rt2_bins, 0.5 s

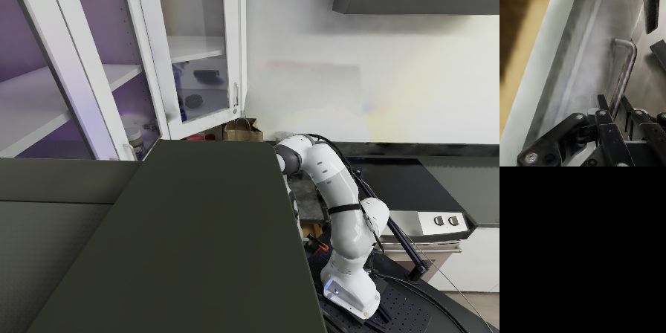R 295 -25 -128, 12 -60 -79, -83 38 -41, 17. Camera -127 609 989, 59 -55 -59, -68 -73 0

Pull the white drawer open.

0 128 128 128 128 128 128 175
